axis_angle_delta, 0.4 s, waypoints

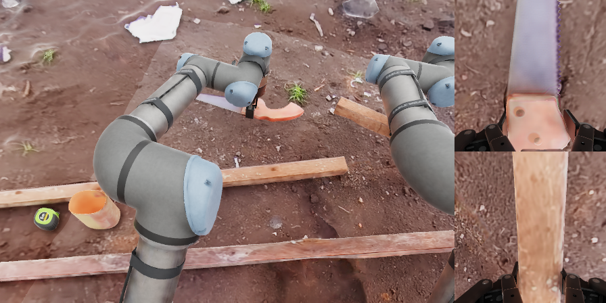R 661 -597 90, -16 -2 -99, 86 -49 -13, 48. L 736 -114 80, 10 -4 -99, 98 -19 11, 73. Camera 70 -44 927, 50 1 -87, 4 -100 1

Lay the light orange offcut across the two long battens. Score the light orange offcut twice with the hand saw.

right position: -0.5 0.8 1.8; rotation: -0.19 -0.09 -0.98 4.8; gripper: 0.8
left position: -1.7 0.8 3.0; rotation: 0.41 0.18 -0.90 11.9; gripper: 3.3
